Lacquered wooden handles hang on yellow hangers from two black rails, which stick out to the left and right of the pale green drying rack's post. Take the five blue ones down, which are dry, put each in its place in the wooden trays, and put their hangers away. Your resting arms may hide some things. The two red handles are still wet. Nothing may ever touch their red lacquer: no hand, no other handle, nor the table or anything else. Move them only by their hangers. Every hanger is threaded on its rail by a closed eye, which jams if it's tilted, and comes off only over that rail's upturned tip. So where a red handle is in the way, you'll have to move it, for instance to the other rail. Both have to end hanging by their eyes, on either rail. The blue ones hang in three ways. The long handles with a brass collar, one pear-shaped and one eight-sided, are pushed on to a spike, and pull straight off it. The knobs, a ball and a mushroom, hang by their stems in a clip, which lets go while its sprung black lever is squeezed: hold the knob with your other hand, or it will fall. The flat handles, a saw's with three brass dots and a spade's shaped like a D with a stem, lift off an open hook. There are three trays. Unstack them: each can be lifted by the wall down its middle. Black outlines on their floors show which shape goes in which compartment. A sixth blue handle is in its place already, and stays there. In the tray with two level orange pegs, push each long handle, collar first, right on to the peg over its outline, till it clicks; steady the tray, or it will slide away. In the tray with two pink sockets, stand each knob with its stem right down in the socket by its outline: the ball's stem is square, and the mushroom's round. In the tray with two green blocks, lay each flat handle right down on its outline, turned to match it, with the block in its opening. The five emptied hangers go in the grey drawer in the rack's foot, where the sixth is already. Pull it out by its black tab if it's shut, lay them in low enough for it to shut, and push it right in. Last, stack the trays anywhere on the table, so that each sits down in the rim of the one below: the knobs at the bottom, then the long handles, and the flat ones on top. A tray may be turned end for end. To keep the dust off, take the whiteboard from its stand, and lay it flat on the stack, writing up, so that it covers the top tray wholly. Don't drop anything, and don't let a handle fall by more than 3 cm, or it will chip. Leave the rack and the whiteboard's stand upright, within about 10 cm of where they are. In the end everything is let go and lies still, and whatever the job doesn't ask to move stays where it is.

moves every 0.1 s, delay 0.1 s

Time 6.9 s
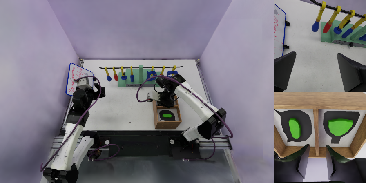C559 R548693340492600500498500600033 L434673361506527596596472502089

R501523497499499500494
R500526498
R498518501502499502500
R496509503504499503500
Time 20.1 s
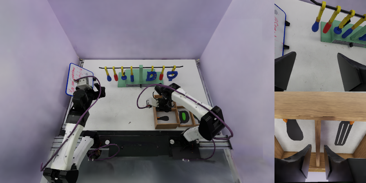C559 R548712339493600499497501600026 L434673361506527596596472502089

R500505499
R502505498
R502505497
R502504497499499499474
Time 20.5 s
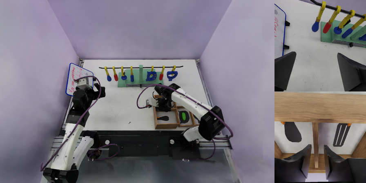C559 R548713340492600500497500600026 L434673361506527596596472502089

R501501499500499500474
R500500500500499500483
R500500499500499500493
R500500499500499500493
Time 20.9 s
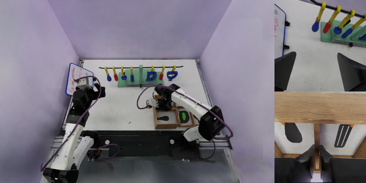C559 R548713340493600499497501600008 L434673361506527596596472502089

R500500500500499500493
R500493499
R500486499
R493481499500505500493
R485476499501511500493
R476478499501519501493
R472485498500527500493
R472492497499532499493
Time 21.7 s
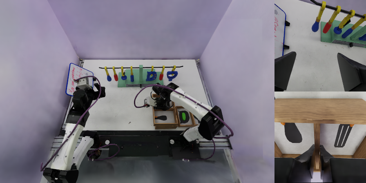C559 R543709339491600500501500600008 L434673361506527596596472502089

R471494498499535499493
R470492499500536499493
R469491501502537500493
R468491503503537499493
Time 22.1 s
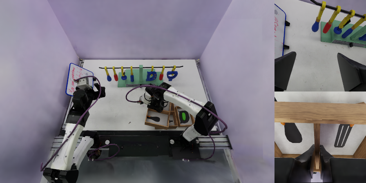C559 R534709336492600499527503596008 L434673361506527596596472502089

R468492503503537499493
R467492505503537499493
R467492505503537499493
R468492504504536500493
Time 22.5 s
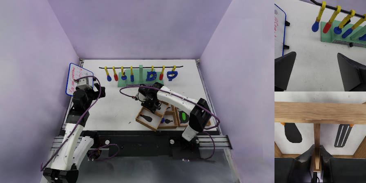C559 R524709334494600500553503585008 L434673361506527596596472502089

R468492503504536499493
R469492502503536499493
R467492504503536499493
R469492504503537499493
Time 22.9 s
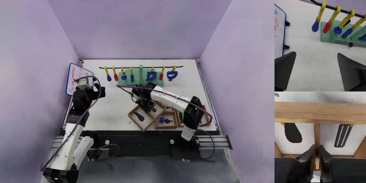C559 R514709333494600503574503567008 L434673361506527596596472502089

R470492503503536498493
R471492502502536498493
R471492502502536498493
R469494502502536498493
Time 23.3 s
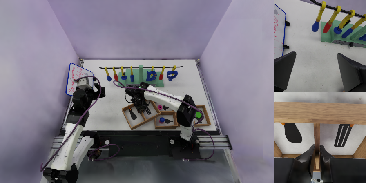C559 R503709333495600504590503544008 L434673361506527596596472502089

R468496502503536498493
R464502501503531498493
R462508500503527498493
R467510502503522498493
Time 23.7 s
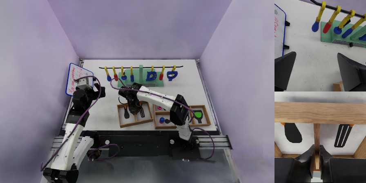C559 R492710331497600505598503519008 L434673361506527596596472502089

R467514503503516498493
R468516504503512498493
R469514505504509499493
R474517505504507499493
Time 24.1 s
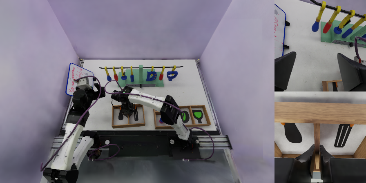C559 R481717329499600504600501508008 L434673361506527596596472502089

R480517505504506499493
R483514508505505500493
R485509510505505501493
R488507511506505502493
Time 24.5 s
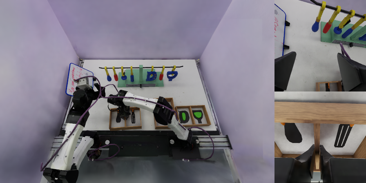C559 R477724327502600502600498507008 L434673361506527596596472502089

R490505511506504503493
R492505510506504502493
R496507509505504501493
R498505508504504500493
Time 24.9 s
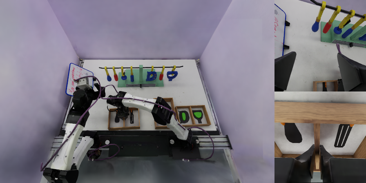C559 R474728328500600504600500506008 L434673361506527596596472502089

R499506508504504500493
R499506508504504500493
R499508508504504499493
R499507508504504499493
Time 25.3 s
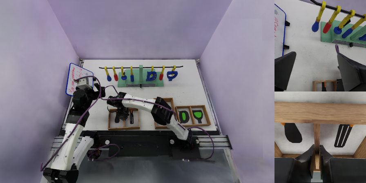C559 R474729328500600504600500506008 L434673361506527596596472502089

R499507508503504499493
R499507508503504499493
R499507508503504499493
R499507508503504499493
R499507508503504499493
R500506507503503499493
R500506506502502499493
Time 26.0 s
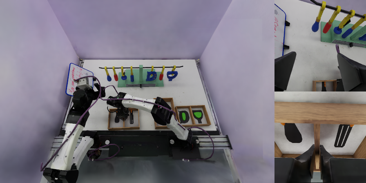C559 R473730328500600505600500505008 L434673361506527596596472502089

R500505504
R500505504
R500505503
R501505503
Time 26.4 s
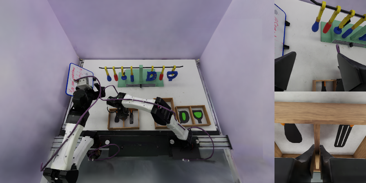C559 R473730329500600506600500504008 L434673361506527596596472502089

R500504503
R500504503
R500504503
R501504503
R501504503
R500504503
R500504503
R501504503
R500504503
R500504503501500500519
R500504503501501500519
R501504503501500500518
R503495499
R503488498
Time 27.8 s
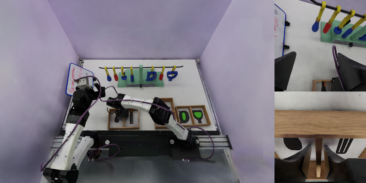C559 R472734330501600507600499503026 L434673361506527596596472502089

R503488498
R503488498
R503472498
R503455498
R509445500500505501500
R516442501500510502500
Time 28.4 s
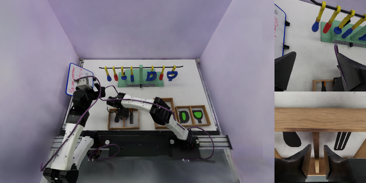C559 R473730330501600507600499503026 L434673361506527596596472502089

R532458501499518501500
R541474501499523500500
R546490500498526498500
R540497502499527499500
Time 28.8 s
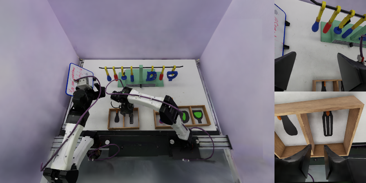C559 R483718331502600507599499487026 L434673361506527596596472502089

R534499505500528501500
R532498506501528503500
R531496508502528503500
R531495508503528503500
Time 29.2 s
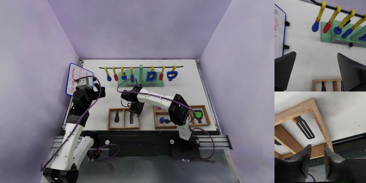C559 R497718332507600505592496462026 L434673361506527596596472502089

R531496508502528503500
R533498507502528502500
R533499507501528502500
R533499507501528502500
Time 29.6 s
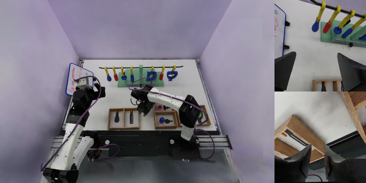C559 R509717334507600504578497438026 L434673361506527596596472502089

R534499506501528502500
R534499506501528501500
R534499506501528501500
R535500506500527501500
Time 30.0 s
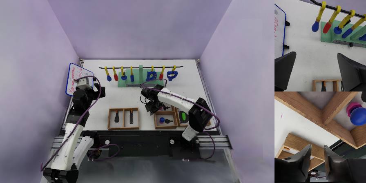C559 R521716336507600504558499419026 L434673361506527596596472502089

R536501505500527500500
R536501505499526500500
R523501503499519500500
R521501501499517500500
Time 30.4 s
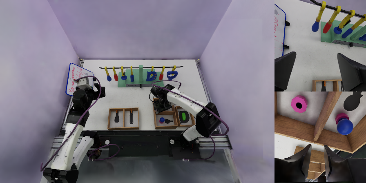C559 R533716339507600504534501406026 L434673361506527596596472502089

R519502499498514500500
R521502499498514499500
R518501500498512500500
R513501498497510500500
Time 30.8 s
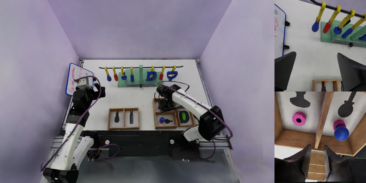C559 R539716340507600504521502402026 L434673361506527596596472502089

R512502496497508499500
R510502496496507499500
R510502495496507499500
R510502495496507499500
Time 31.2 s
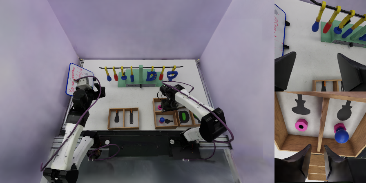C559 R543715341507600504511503401026 L434673361506527596596472502089

R510502494496507499500
R508502494496505499500
R506502494496503499500
R503502493496502499500
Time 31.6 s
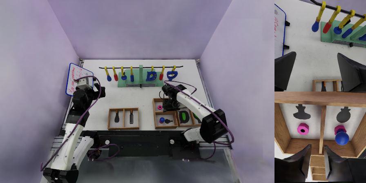C559 R546715342507600504505503400026 L434673361506527596596472502089

R502502493496501499500
R501502493496500499500
R501502493496500499500
R501502494496500499500
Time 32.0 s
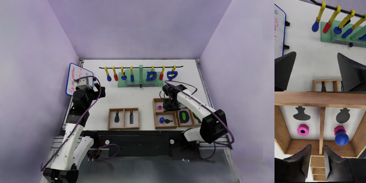C559 R547715342507600503503503400026 L434673361506527596596472502089

R500502495497500500500
R499502497
R499502499
R498502499
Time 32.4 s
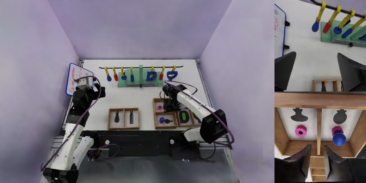C559 R547716340508600501503501400026 L434673361506527596596472502089

R498501499
hold
hold
hold
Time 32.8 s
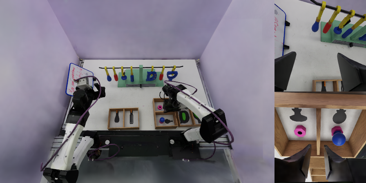C559 R547716340507600500503500400026 L434673361506527596596472502089

hold
hold
R500507500
R501514500
R501519501
